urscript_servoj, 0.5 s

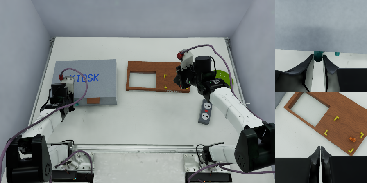R joints 15 74 51 -15 -19 -8, 340 -167 193, 64 50 -59, 57 -82 -8, 0. L joints 5 64 25 -9 -6 7, 263 355 74, 64 17 -75, 7 -98 -17, 16. Camera -166 6 976, 49 0 -87, 1 -100 0
servoj([0.2542, 1.2851, 0.8908, -0.2582, -0.3242, -0.1474]) # right
rq_move(255) # right
servoj([0.0951, 1.1201, 0.4305, -0.1632, -0.1077, 0.1251]) # left
rq_move(208) # left

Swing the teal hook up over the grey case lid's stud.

servoj([-0.0451, 1.1047, 0.4810, -0.2511, -0.1419, -0.0277]) # left
rq_move(224) # left
